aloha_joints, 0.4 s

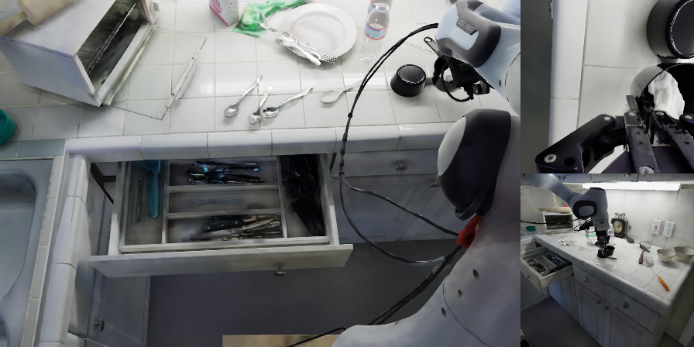R joints -26 26 3 -101 6 137 55, 654 -253 307, 19 3 -98, 97 17 19, 4. Camera -16 209 1165, 46 0 -89, -1 -100 -1
[-0.448, 0.461, 0.059, -1.755, 0.106, 2.383, 0.955, 0.05]

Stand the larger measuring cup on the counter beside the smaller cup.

[-0.599, 0.570, 0.067, -1.586, 0.156, 2.298, 0.649, 0.00]
